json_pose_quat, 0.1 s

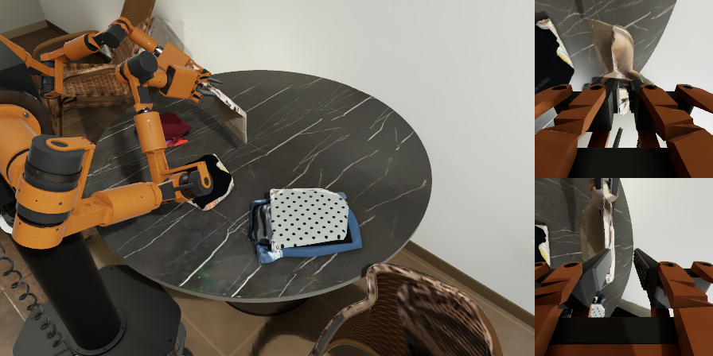R 596 9 351, 86 8 -51, 52 -7 85, 32. L 642 93 295, 50 -62 -61, 73 -7 68, 9. Camera -84 -955 1053, 50 54 -68, 73 -68 0
{"right": {"position": [0.596, 0.009, 0.351], "rotation": [0.311, 0.622, 0.607, 0.384], "gripper": 0.032}, "left": {"position": [0.642, 0.093, 0.295], "rotation": [0.443, 0.730, 0.520, 0.030], "gripper": 0.009}}

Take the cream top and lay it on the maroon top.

{"right": {"position": [0.589, 0.004, 0.355], "rotation": [0.307, 0.624, 0.608, 0.383], "gripper": 0.034}, "left": {"position": [0.641, 0.105, 0.294], "rotation": [0.446, 0.727, 0.521, 0.032], "gripper": 0.000}}
